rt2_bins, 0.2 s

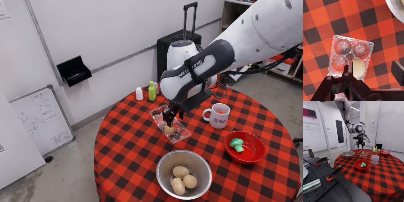R 691 32 141, 1 1 -100, 3 100 2, 66. Camera 302 505 750, 58 -51 -63, -69 -72 -4

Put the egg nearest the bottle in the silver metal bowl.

0 135 124 126 127 128 129 63
